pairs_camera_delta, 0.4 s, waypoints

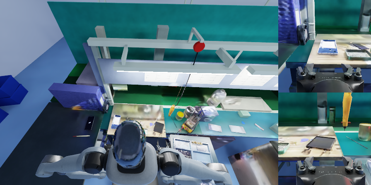R 225 477 1091, 4 -53 84, 100 4 -3, 74. L -275 456 1106, 5 -53 84, 100 5 -3, 75. Camera 1193, 1 -66 -75

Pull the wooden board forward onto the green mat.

done
